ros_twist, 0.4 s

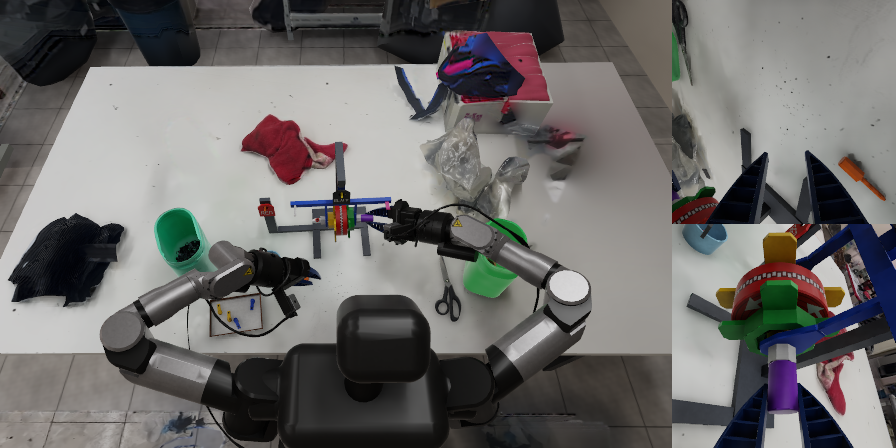R 490 -55 149, 41 82 -40, 67 3 74, 22. L 329 114 85, 16 -64 -75, -19 73 -66, 30. Camera -125 43 1157, 51 0 -86, -1 -100 -1

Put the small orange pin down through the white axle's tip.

right_twist: {linear: {x: 0.000, y: 0.000, z: 0.000}, angular: {x: 0.00, y: 0.00, z: 0.00}}
right_gripper: {position: 0.000}
left_twist: {linear: {x: -0.003, y: 0.031, z: 0.000}, angular: {x: 0.10, y: 0.05, z: 0.02}}
left_gripper: {position: 0.030}
